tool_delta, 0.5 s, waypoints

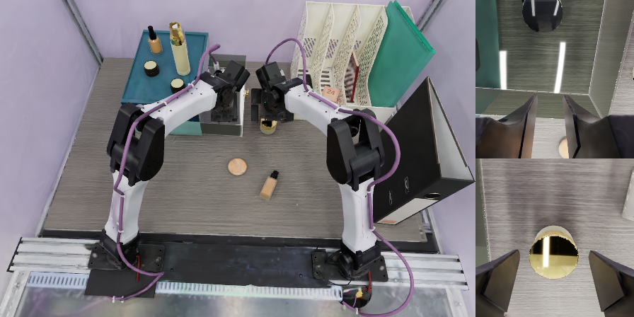R 118 781 582, 0 86 52, 100 0 1, 82. L -32 760 561, 0 87 50, 100 0 1, 27. Camera 834, 1 88 48, 100 -1 0

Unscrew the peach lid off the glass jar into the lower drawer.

R500500500500500500432 L494499504501497501499
